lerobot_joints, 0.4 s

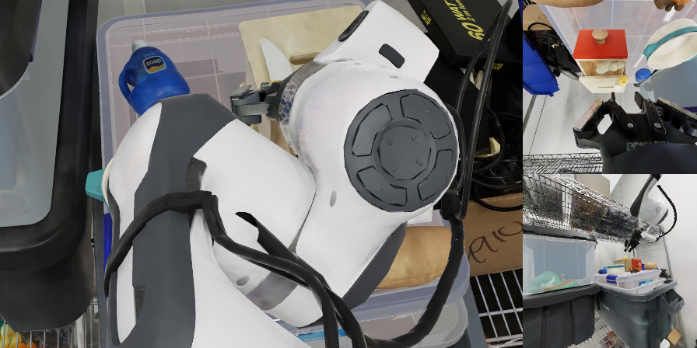R joints 24 -3 -30 -121 33 164 -41, 696 -78 428, 77 9 -64, -11 99 1, 48. Camera 151 -11 1006, 61 -4 -79, -7 -100 0
{"j1.pos": 23.7, "j2.pos": -3.3, "j3.pos": -29.5, "j4.pos": -120.6, "j5.pos": 33.0, "j6.pos": 164.3, "j7.pos": -40.7, "grip.pos": 55}

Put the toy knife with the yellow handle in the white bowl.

{"j1.pos": 23.8, "j2.pos": -1.9, "j3.pos": -29.6, "j4.pos": -119.2, "j5.pos": 35.5, "j6.pos": 164.0, "j7.pos": -43.7, "grip.pos": 55}
